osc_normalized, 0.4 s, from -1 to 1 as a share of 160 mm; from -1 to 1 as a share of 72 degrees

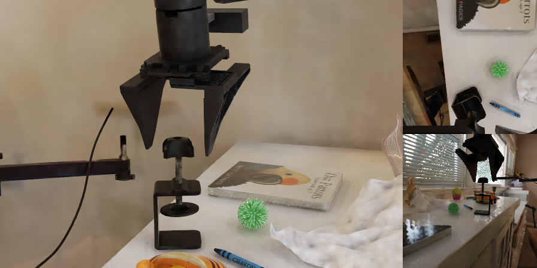R 391 96 124, 8 22 -97, 93 -38 -1, 72. Camera 421 -465 253, 0 98 -21, 100 0 0

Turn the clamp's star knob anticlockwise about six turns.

[0.022, 0.026, 0.005, -0.013, 0.012, -0.643, -0.94]
